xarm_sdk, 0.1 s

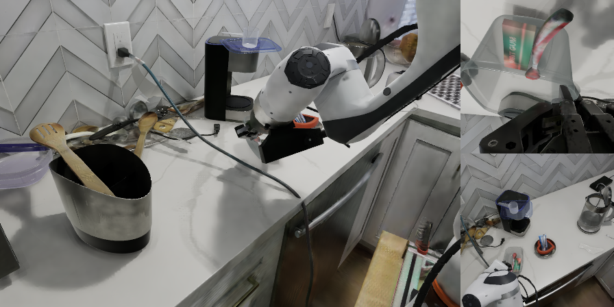R 508 -106 79, 51 -46 -72, 52 84 -17, 4. Camera 158 514 455, 48 -71 -52, -81 -58 5
arm.set_servo_cartesian([507.5, -105.6, 79.3, -166.9, 42.2, 157.0])
arm.set_gripper_position(39)

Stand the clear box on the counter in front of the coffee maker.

arm.set_servo_cartesian([499.7, -103.4, 70.3, -166.3, 43.2, 156.7])
arm.set_gripper_position(0)
